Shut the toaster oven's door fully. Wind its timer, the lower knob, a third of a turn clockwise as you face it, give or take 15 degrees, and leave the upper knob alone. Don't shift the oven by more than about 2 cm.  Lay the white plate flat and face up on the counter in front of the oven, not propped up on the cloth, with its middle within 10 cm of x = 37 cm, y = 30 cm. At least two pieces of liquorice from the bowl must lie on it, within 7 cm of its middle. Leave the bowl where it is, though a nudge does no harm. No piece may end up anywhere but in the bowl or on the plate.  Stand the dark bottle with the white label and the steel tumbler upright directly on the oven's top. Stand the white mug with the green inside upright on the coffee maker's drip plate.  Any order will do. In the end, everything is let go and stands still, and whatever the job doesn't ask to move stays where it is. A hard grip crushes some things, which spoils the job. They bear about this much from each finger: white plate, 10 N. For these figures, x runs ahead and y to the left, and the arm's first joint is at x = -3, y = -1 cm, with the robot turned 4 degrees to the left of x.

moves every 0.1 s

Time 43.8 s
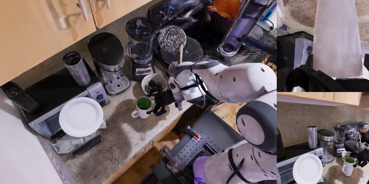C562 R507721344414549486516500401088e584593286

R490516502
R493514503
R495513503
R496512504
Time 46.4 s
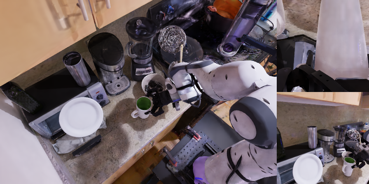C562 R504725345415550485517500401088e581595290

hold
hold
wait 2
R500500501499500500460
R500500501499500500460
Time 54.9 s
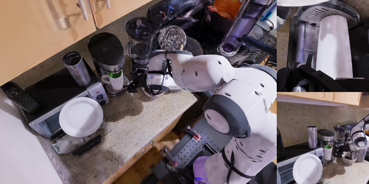C562 R481721385421552533462501408088e567601299

R504493497500498503500
R502493497500498503500
R500493498
R500493498
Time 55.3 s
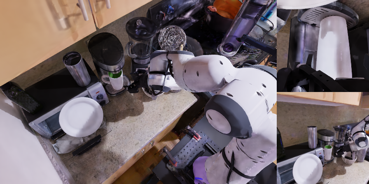C562 R482720384421552533462500407088e568600299

R500493499
R500495499
R500497499
R500499498
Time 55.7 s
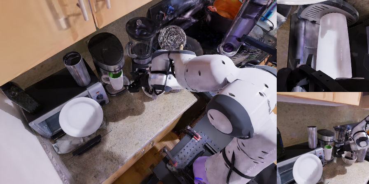C562 R482719384419550532463500407088e569600298

R499500498
R499500498
hold
hold
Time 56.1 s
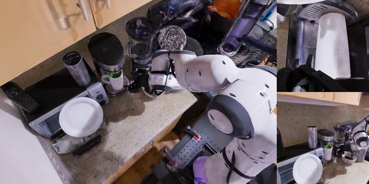C562 R482719384419550531464501407088e569600298

R501500485495498501460
R503499470491496502460
R505498459488494503460
R506496453486493504469
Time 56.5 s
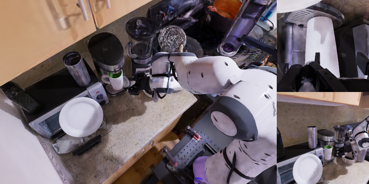C562 R482720376417551523469492405062e570599296

R506494450485493505478
R506494452485493505487
R501495452485493505500
R495495452484493504500
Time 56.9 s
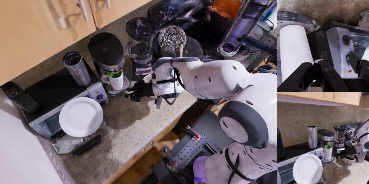C562 R483719361413549508478476405044e574596292

R491496457485493503500
R483498460485493503500
R476499464485494503500
R471501466485494502500
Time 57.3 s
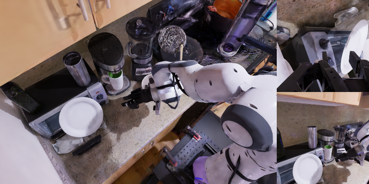C562 R478718348411546493487461409044e574596291

R466503471485493502500
R465506477485492502500
R466508486487492502500
R472509496490495501500
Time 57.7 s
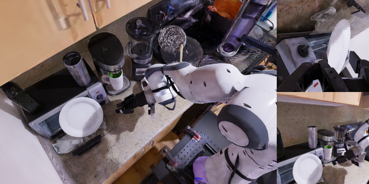C562 R471717338411542480496449414044e571597293

R474509505490493503500
R475507509489491504500
R476506513489491505500
R482508516492494503500
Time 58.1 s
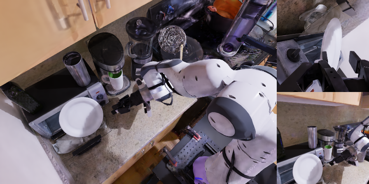C562 R465717336412535467506441420044e568600298

R486509518494495503500
R488508518494495503500
R488506519494494504500
R488506520494494504500
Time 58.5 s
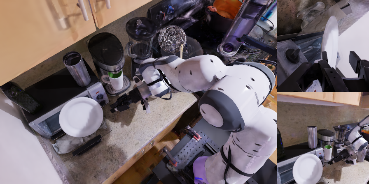C562 R464717338414530460513436424044e565604304

R488506521494494504500
R489507518495496503500
R490508516497498502500
R492508513
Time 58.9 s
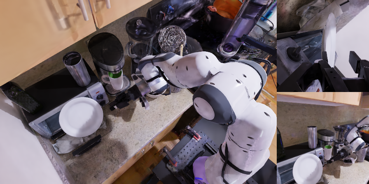C562 R462717340415526455518434427044e563607309

R493507511
R494506510
R494505510
R495506508
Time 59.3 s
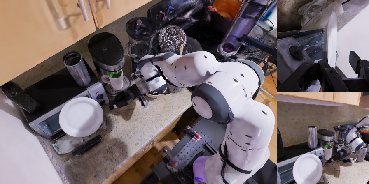C562 R462717342414525455518434428044e563609310

R496505505
R497504502
R498502500
hold
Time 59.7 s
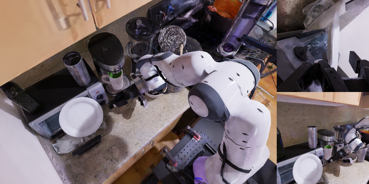C562 R461719343414525455519433428044e561610312

R500498499
R501498499
R501498499
R502498499
R494500495
R488502492
R487502492
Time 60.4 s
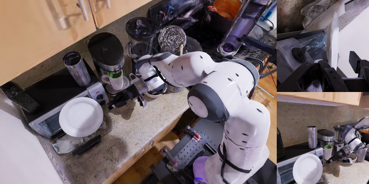C562 R459719342415525454520433428044e561610311

R484504493
R483505495
R483506497
R484507499
